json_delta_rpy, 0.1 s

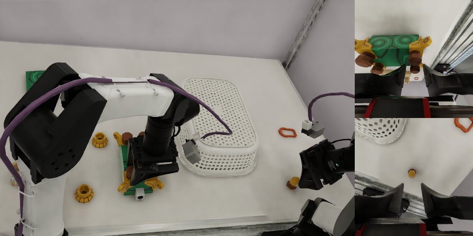R 148 -363 72, 46 20 -87, 42 -91 2, 53. L 176 102 81, -3 1 -100, -100 -9 3, 52. Camera -249 190 731, 66 -24 -71, -15 -97 19

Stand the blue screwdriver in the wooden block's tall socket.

{"right": {"grip": 0.59}, "left": {"position": {"x": -1.3, "y": 2.0, "z": 6.1}, "rotation": {"roll": 0.6, "pitch": 0.3, "yaw": 0.2}, "grip": 0.58}}
